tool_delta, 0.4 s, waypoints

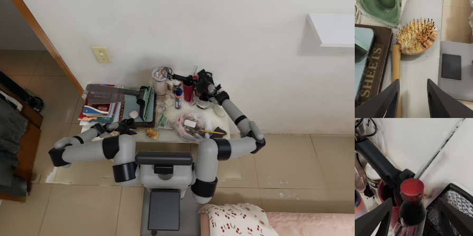R 141 978 779, -47 42 78, 80 -17 57, 54. L -253 1164 520, 71 70 10, 13 1 -99, 33. Camera 1235, 1 88 47, 100 -1 0

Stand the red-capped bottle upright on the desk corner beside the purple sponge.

R500497524500500500501 L500500500500500500501
